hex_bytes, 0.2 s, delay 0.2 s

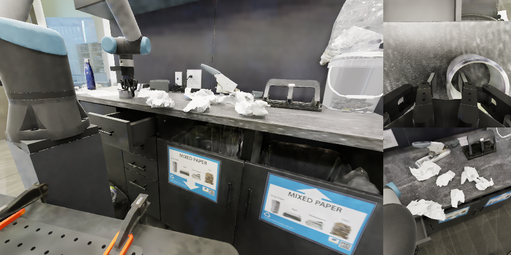R -374 120 971, 0 100 0, -87 0 49, 36. Camera 150, 1 32 95, 100 -2 0

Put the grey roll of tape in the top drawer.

8017FC7FF800800800FFF
